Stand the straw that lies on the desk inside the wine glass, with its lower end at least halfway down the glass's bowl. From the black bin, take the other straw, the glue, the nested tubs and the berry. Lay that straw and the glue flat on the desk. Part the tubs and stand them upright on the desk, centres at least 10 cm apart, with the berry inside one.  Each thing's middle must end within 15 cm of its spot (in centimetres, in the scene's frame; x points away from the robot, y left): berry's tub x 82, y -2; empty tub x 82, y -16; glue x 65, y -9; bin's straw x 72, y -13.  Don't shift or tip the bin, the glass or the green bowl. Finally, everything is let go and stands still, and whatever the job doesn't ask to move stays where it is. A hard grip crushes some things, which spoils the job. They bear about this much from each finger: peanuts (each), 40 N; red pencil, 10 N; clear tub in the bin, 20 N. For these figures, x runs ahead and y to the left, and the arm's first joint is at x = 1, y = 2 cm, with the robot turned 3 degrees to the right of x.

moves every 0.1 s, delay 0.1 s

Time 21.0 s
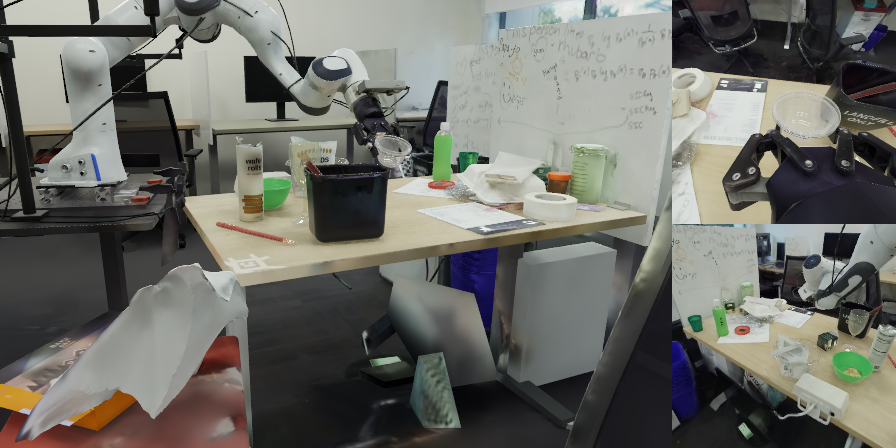C515 R533562598538569439417496444074e403465643

R510571496494494496500
R512559497498497497500
R514550498499497497500
R515536499500498497500
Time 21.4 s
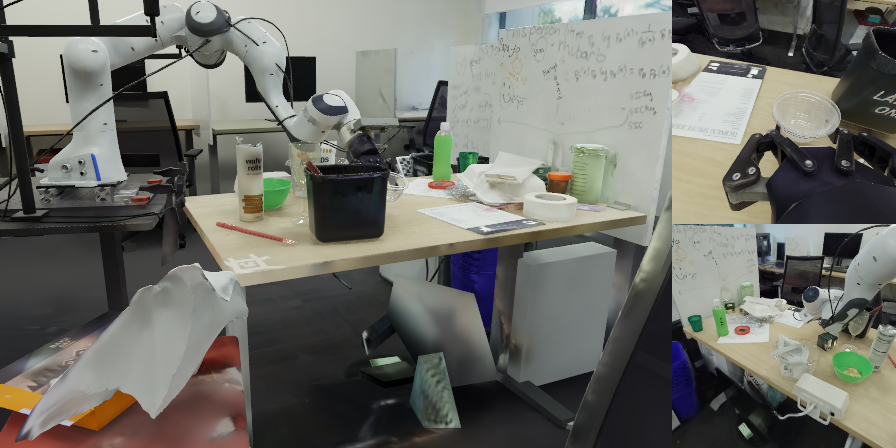C515 R532582597541565436419493441074e406479646

R514527499501498497500
R513518499502498497500
R512513500502498497500
R510509500502499497500
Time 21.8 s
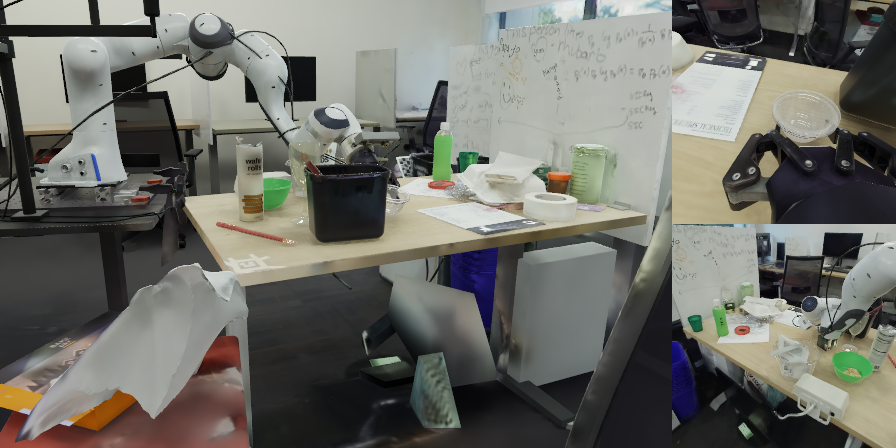C515 R534587596542564436420493441074e407485645

R509507500502499497500
R508506500502499497500
R507506499502499498500
R507506499
